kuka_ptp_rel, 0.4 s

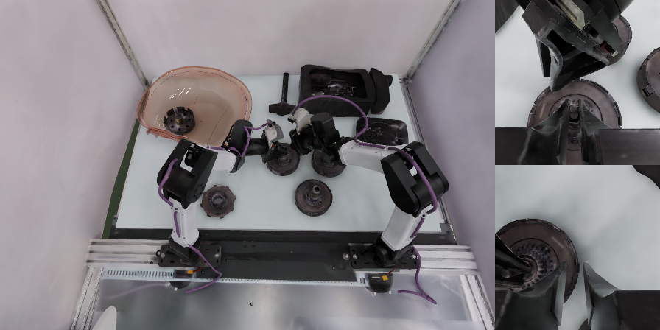R joints 29 105 58 10 -12 -9, 392 -47 66, 57 57 -59, 70 -71 0, 20. L joints -28 112 51 38 48 17, 353 -8 83, 21 -94 -27, -98 -22 0, 9. Camera -156 64 950, 46 6 -88, 2 -100 -6

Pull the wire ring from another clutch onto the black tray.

R: PTP_REL {A1 -0.10, A2 1.21, A3 -1.16, A4 2.32, A5 -0.08, A6 -0.06}
R: GRIP(20.1)
L: PTP_REL {A1 0.12, A2 -0.04, A3 -0.03, A4 -0.08, A5 0.11, A6 0.08}
L: GRIP(0.0)
